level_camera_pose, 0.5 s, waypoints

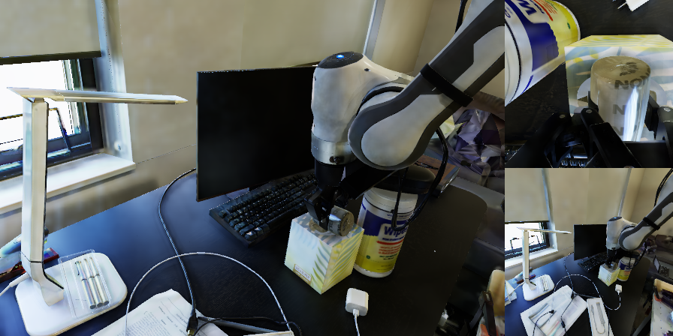R 206 423 611, 18 97 14, -77 23 -60, 44. Camera 572, 4 46 89, 100 -8 0
R552606403518597514423523440044

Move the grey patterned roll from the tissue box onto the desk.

R552605402518597514422523441004
